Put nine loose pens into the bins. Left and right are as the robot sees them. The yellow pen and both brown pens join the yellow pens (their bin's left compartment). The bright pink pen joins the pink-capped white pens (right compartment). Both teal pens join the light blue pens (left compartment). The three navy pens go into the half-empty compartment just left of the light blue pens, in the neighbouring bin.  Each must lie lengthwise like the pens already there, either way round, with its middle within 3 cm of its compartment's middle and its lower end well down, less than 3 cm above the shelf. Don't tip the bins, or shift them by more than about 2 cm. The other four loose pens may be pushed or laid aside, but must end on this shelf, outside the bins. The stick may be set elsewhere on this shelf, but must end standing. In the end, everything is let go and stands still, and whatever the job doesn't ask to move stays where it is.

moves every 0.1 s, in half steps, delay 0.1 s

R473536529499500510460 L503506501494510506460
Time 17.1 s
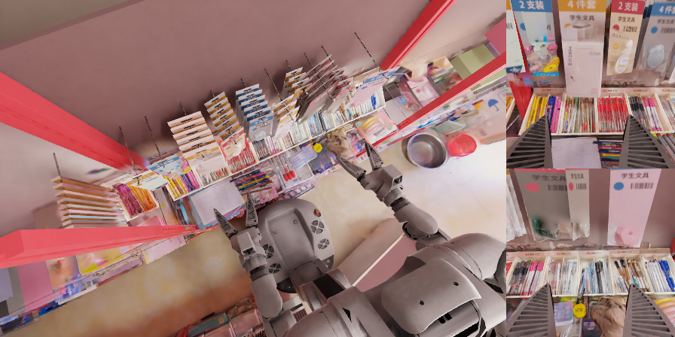C576 R596713318463538585592502540119e642665166 L479708267462535586592500540119e541658115

R448574558495498519460 L503514501489522513460
R428588576496498525460 L506520503483534519460
R427582581498498524470 L508526502481540523460
R452544553500498516478 L509528504479542524460
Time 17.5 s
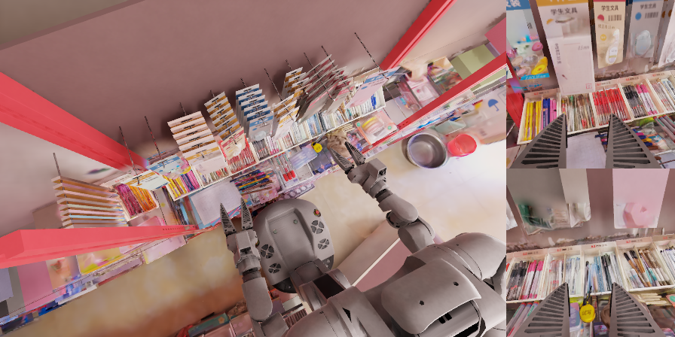C576 R585731330457536583590516540051e639679174 L479712266476541588597516520044e531658114

R479504524502498508495 L509528504479540524470
R494492506 L510528506479542524487
L508530502477542525495
L505534504477542525500
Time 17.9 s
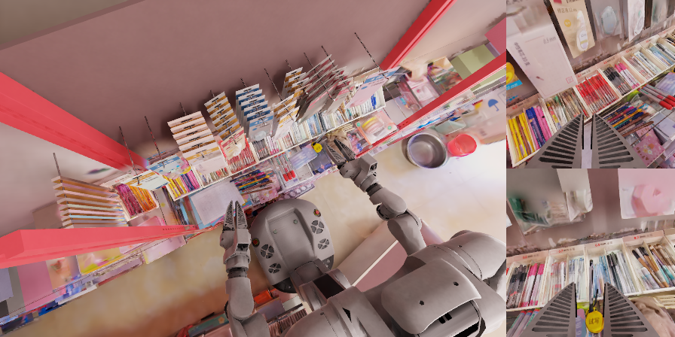C576 R582732332455534583589518541044e636685179 L481718267493551586594532488013e512657114

L504536507477544525500
L501540509478544522500
L500544512476544518500
L497548515477546516500e373480568
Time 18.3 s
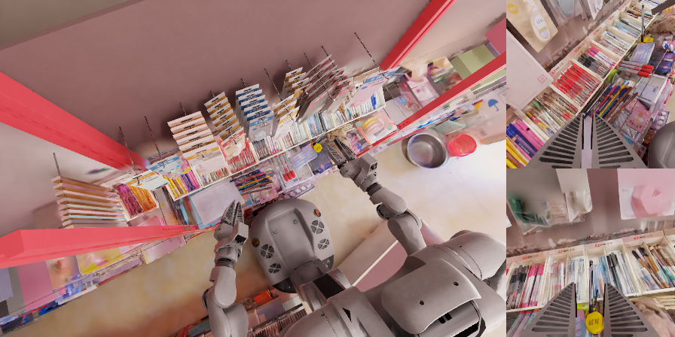C576 R583731333455534583589518541044e636685179 L483726267511565575580540455013e490655122

L495550519477546516500
L497556523476548511500
L499562526474548508500
L491564533473546506500
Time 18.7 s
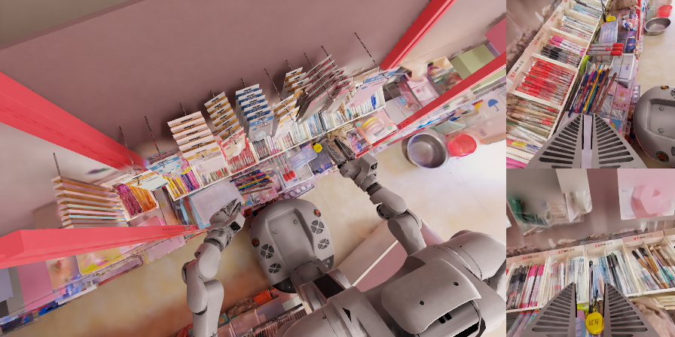C576 R583731333455534583589518541044e636685179 L483739270528578556558533425013e468649141

L487564538474546503500
L475552540478542506500
L456534548484536509500e457522626
L453518550489530509500e481578583
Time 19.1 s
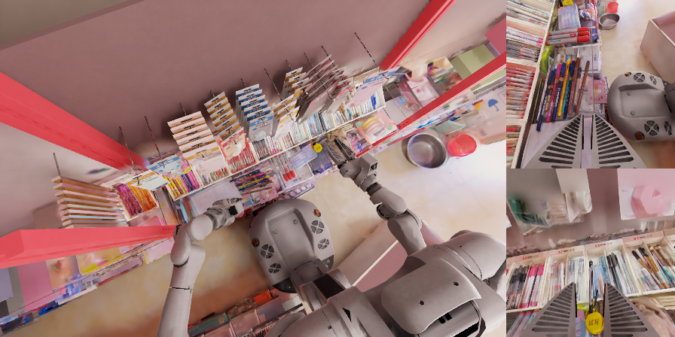C576 R583731333455534583589518541044e636685179 L485755270541586531536516408013e452644168

L471514558493526504500e489594578
L487494561501518502500e493556560
L490474554507506500500
L494488517
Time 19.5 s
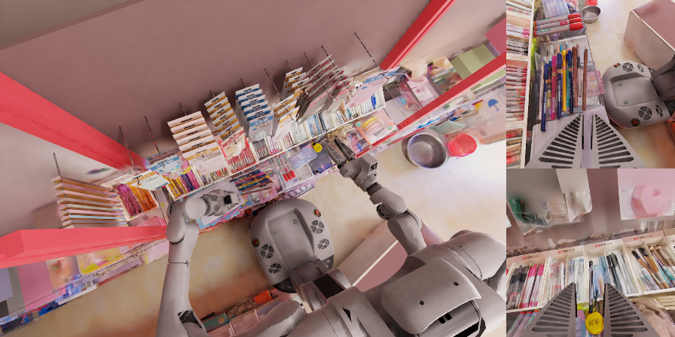C576 R583731333455534583589518541044e636685179 L481757277543587523524514404013e451653177

hold
hold
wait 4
R489508520 L511504503503500501500
R479516540 L521508504504500502500
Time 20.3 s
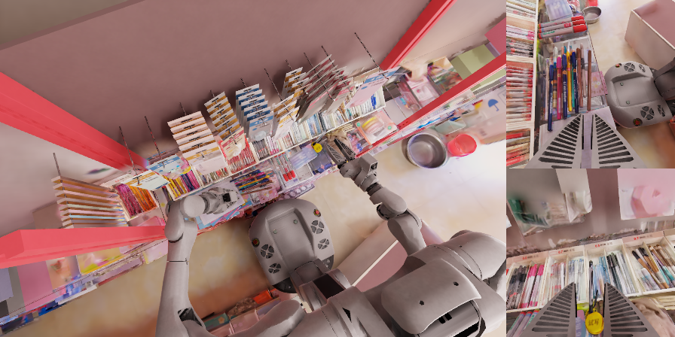C576 R582732333455534583589518541044e636686180 L481756278543587524524514404013e451653178

R474518547 L527510503505500501500
R474516543 L525508504505500501500
R477512532499500498500 L519506501
R483508523 L520506502504500502500
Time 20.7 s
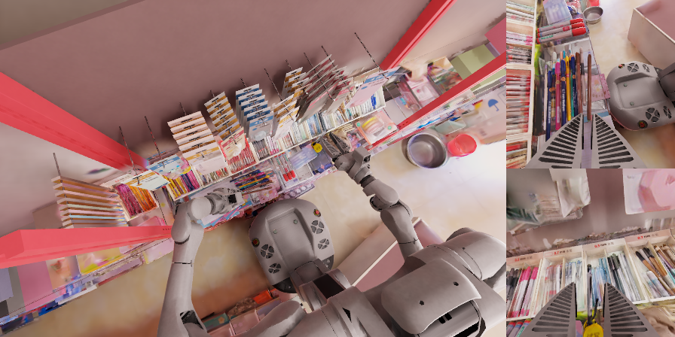C576 R578735342455534583589519541044e633692188 L486758279542587526523518404013e451654177

R487506517 L521508504
R492506509 L517506502503500501500
R494504501 L513510502
R496504498 L510512501
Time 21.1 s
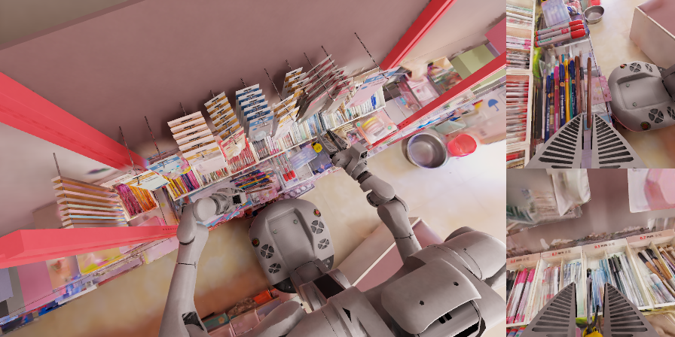C576 R577735345455534583590519541044e632695191 L489759280541587528523520405013e451654176

R496504498 L510512501
R496504498 L506508503
R496504498 L501506502
L497506502
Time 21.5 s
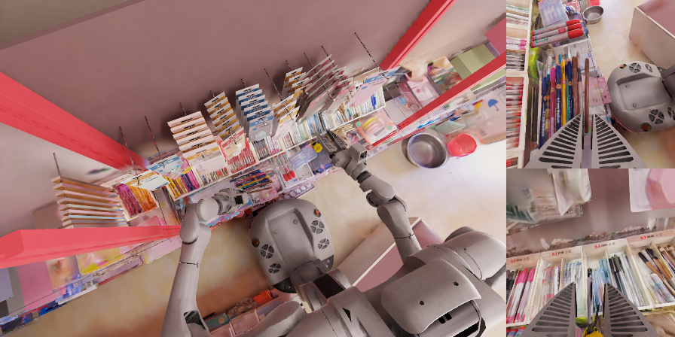C576 R577736344455534583590518541044e632695191 L491761280541587528523520405013e452656176

L497508502
L498508501
L497504502
L497506502
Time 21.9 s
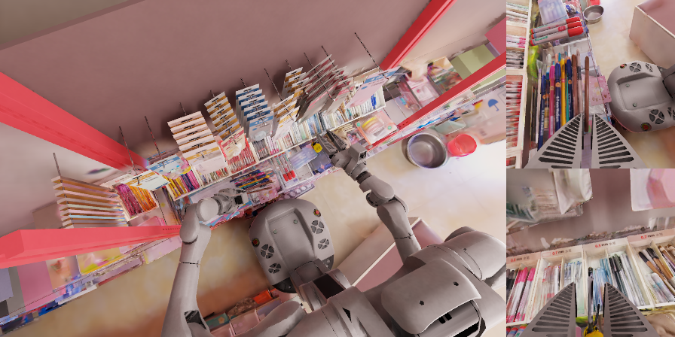C576 R576736344455534583590518541044e632695191 L490762279541587528523520405014e452656177

L497506502
L498506501
L497506499
L497506499
L498506501
L498506501
L497506499
L497506499
L497506499
L497506499
L498506501
L498506501
L497506499
L497506499
L498504501
R500500500500500500460 L498504501501498502486
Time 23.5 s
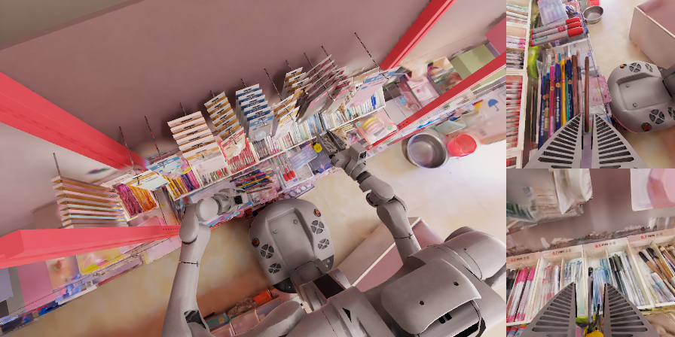C576 R576736344455534583590518541044e632695191 L490762279541587528522520405014e452656177

R500500500500500500460 L497504499501498502486
R500500500500500500474 L497500502501498502494
R500500500500500500491 L496500500500498500494
R500500500500500500491 L497500499500498500494
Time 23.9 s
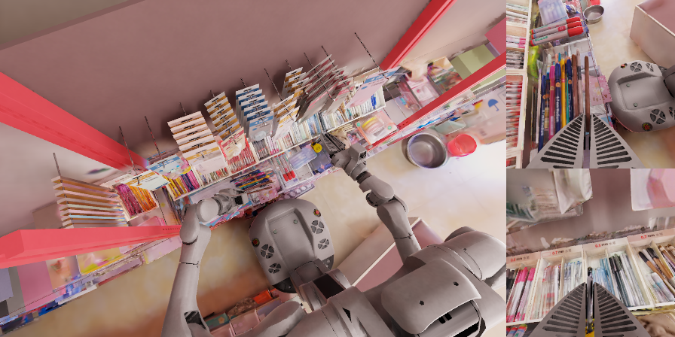C576 R576736344456534583590518541009e632695191 L490762280541587529523521405007e452656176

R500500500500500500491
R501476497 L501484497503498489494
R503452494 L502468496504498479494
R506426490 L485468495508476486494
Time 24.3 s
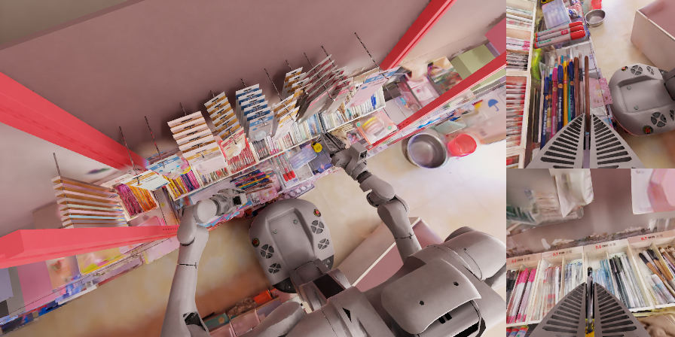C576 R576731344455534583589518541009e632694190 L490759280546583531525521406007e452653173

R509416488 L473474497510456494494
R533418497 L475500473504448500494e524468414
R553426504 L480518461500448500494e541518403
R579458517 L488526459499444498494
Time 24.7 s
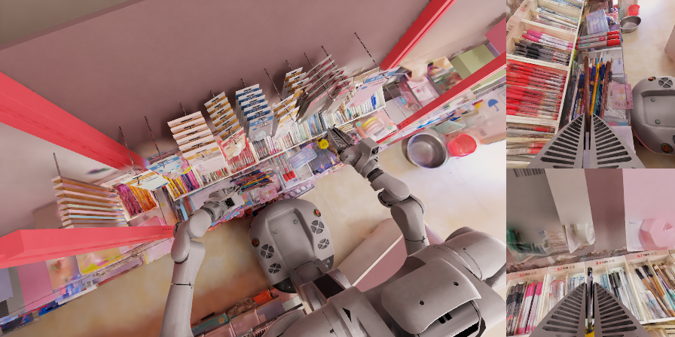C576 R582716343456535583590518540009e633695191 L481751284532578553555531422007e455648161

R598482529 L485516470502444499494
R608496535 L478504482505446501494
R608498535 L471496489508446502494
R606498536 L466490494508444502494
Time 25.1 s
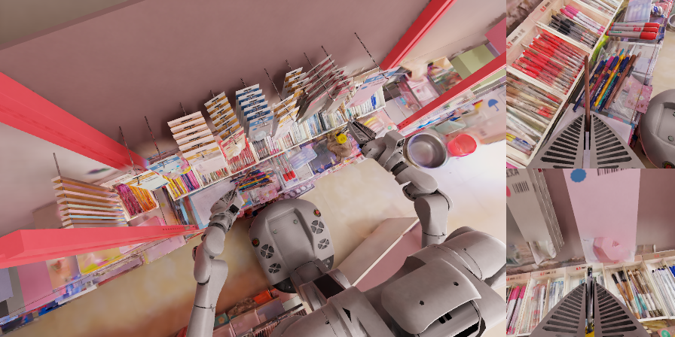C576 R604714350456535583590518540009e638697197 L475752281507576565579535450007e465657148

R606498536 L465490495508444502494
R584524530 L461486500511446503494
R564550523 L453482502514446501494
R539568512 L444482502516446500494
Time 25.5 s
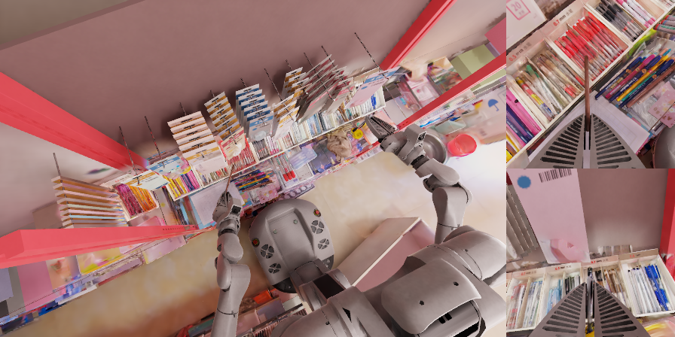C576 R620720355455535582589519541009e644699203 L467750280480571567591539486007e476672143

R520578507 L435484503517446502494
R500564500 L415484501523448500494
R503546498 L401486500530450499494
R502526499 L378496492534460499494
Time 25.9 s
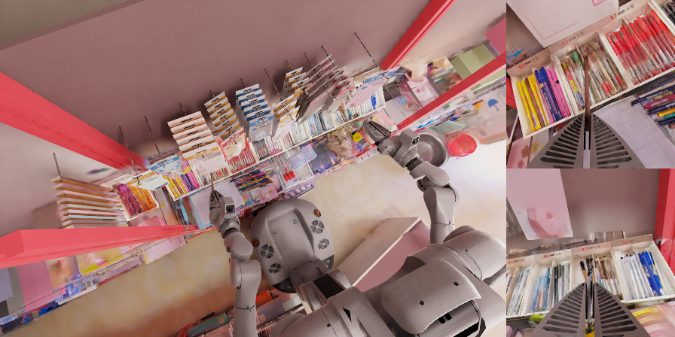C576 R623732356456535583590518540009e643699203 L450747281455560566589539525007e491685142

R500516500 L364504488537470497494
R497508499 L374508485533476497494
R497508499 L394510488530480496494
R498506501 L416504495524486498494
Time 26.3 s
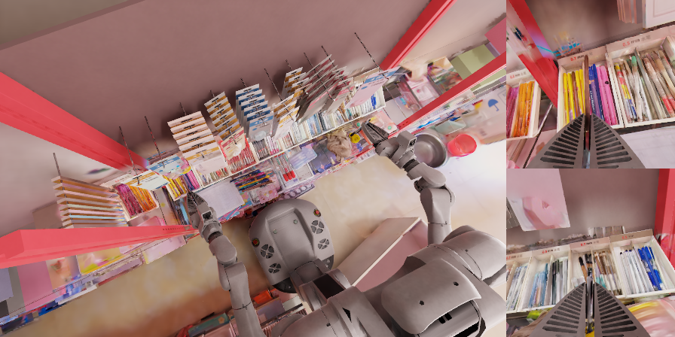C576 R623736356456535583590518540009e643700203 L425747279443545569582529548007e500689140

R498504501 L433502495520488498494
L463498500511494498494e511514512
L487498501
L496498500
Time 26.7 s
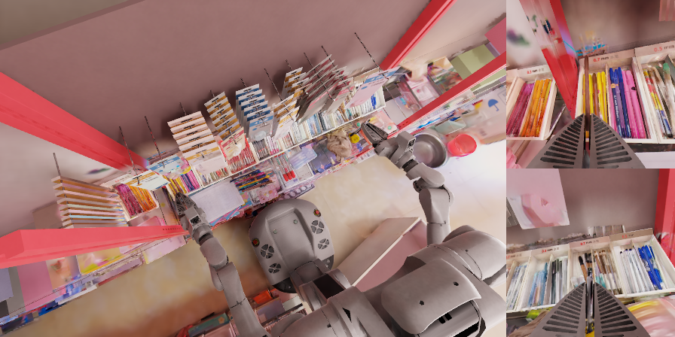C576 R623736356456534583590518540009e642700203 L417748279441540570580524554007e502691142

L496498498
L496498498
L496498498
hold
hold
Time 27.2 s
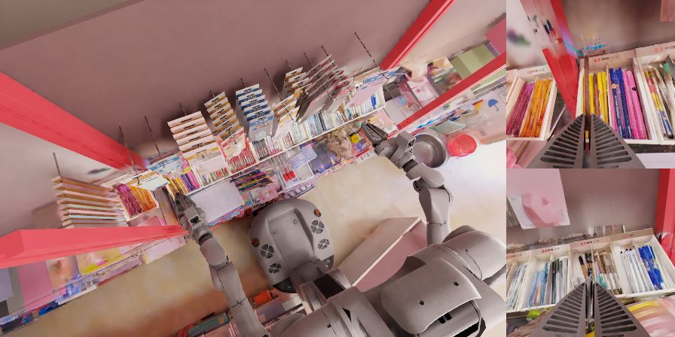C576 R623736356456534583590518541009e642700203 L417748278440540570580524555007e502692143

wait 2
R500500500500500500526 L488520507499502503494
R500500500500500500526 L477542516500504504494
R511492480500500500522 L480538518
R523482459500500500505 L486522515
R507482432501492497481 L494508510
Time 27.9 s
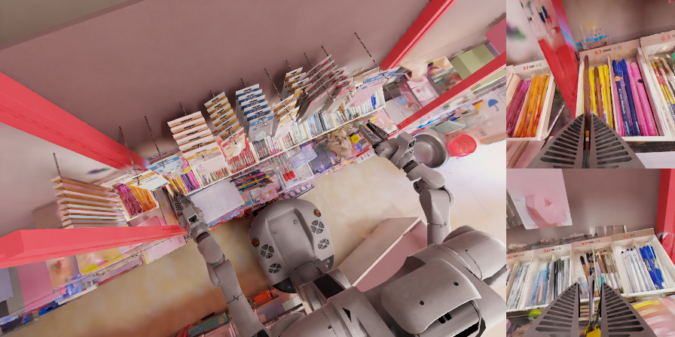C576 R624734353455534583589518541034e643698200 L413754280441538571580526553006e500693146

R481486414502482496480 L500502507
R437498411503470494490 L503500505499500498514
R405510416501460490500 L504502502499500498508
R387514420501456490500 L515486494500502500507
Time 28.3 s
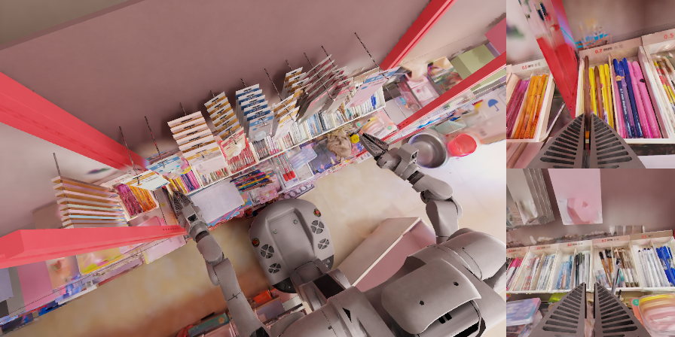C576 R612733337441534573580514558013e647692192 L412754281441539571581526553015e500693146

R386512423503456489500 L523468484
R386512423503454489500 L527464475
R386510423503454489500 L531468473
R385512428504454486500 L521484481
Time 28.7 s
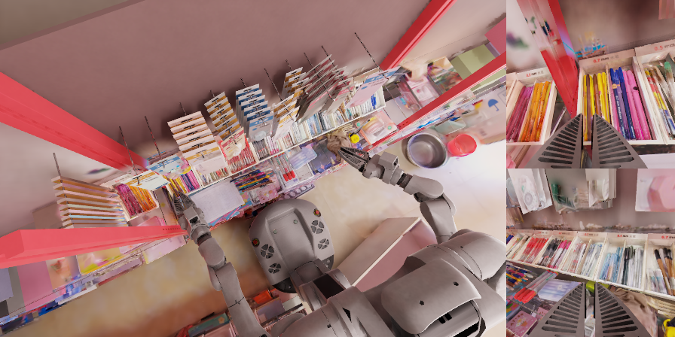C576 R588736321423538552559508581013e654690194 L417746278441538572581526553015e502691142

R380514433504454484500 L510498490
R379518450503454477500 L501504495
R380522463505454472500 L500504496
R387522480506454466500 L501504497
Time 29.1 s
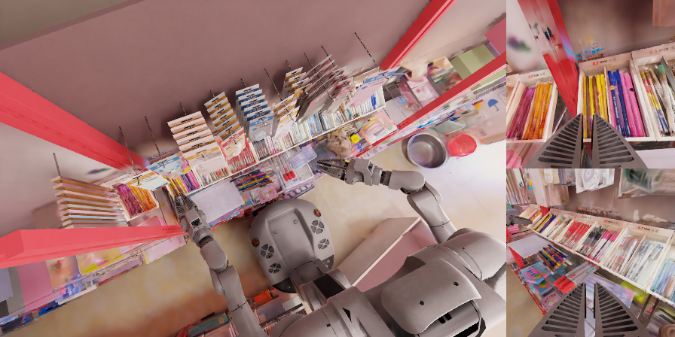C576 R563742308417550526530501595013e661693208 L418746277441538572581526552015e503690140

R394524492507456464500 L501504497
R396522504509458463500
R399518512509460463500
R401514525511462463500
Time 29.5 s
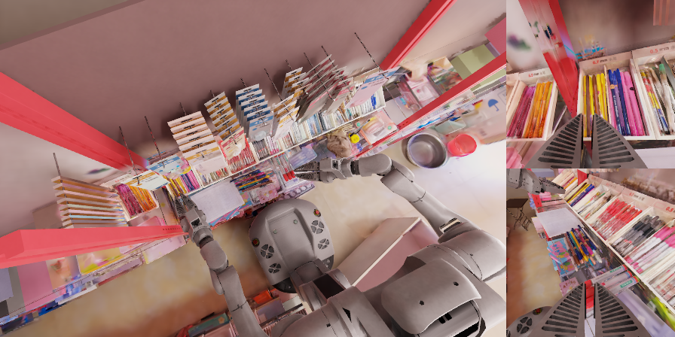C576 R541751300428570500498498600013e658698241 L418746277441538571581526553015e503689140

R400510535514464464500
R403502540513468470500
R406496541512470472500e373462652
R423490538510478481500
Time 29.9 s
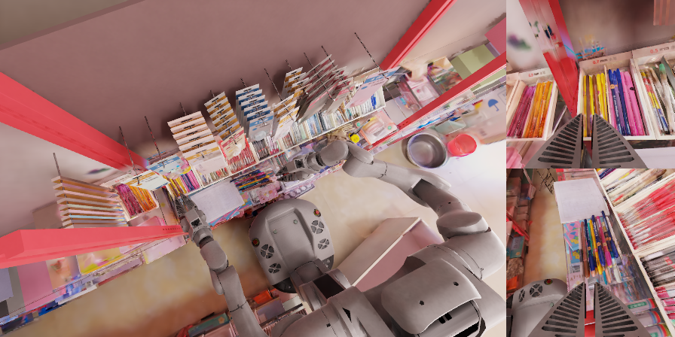C576 R524758299450585487472498596013e640697272 L418746277441538571581526553015e503689140

R438486533509484488500
R464490518504492495500
R484488512e484486521
R496494505e500492512
